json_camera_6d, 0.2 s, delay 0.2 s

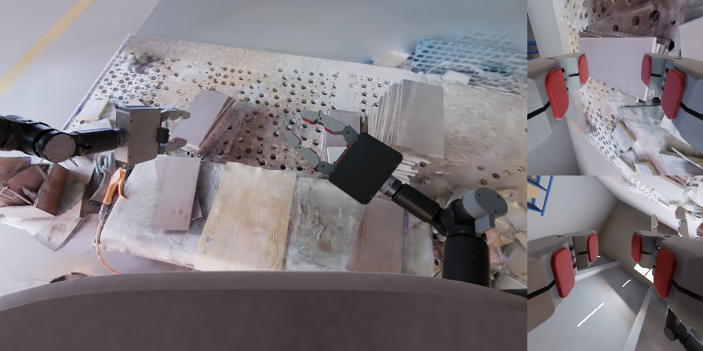R 88 -135 675, -75 -58 32, -58 81 10, 52. L -275 -161 855, 27 -26 93, -25 91 33, 77. Base. Camera 805, -1 -47 -88
{"right": {"position": [0.088, -0.135, 0.675], "rotation": [0.315, 0.106, 0.943, -0.579, 0.809, 0.103], "gripper": 0.052}, "left": {"position": [-0.275, -0.161, 0.855], "rotation": [0.932, 0.317, -0.177, -0.247, 0.911, 0.329], "gripper": 0.077}, "base": [0.000, 0.000, 0.000]}

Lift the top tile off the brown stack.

{"right": {"position": [0.088, -0.135, 0.675], "rotation": [0.315, 0.106, 0.943, -0.579, 0.809, 0.103], "gripper": 0.053}, "left": {"position": [-0.276, -0.168, 0.863], "rotation": [0.931, 0.320, -0.173, -0.251, 0.909, 0.333], "gripper": 0.036}, "base": [0.000, 0.000, 0.000]}
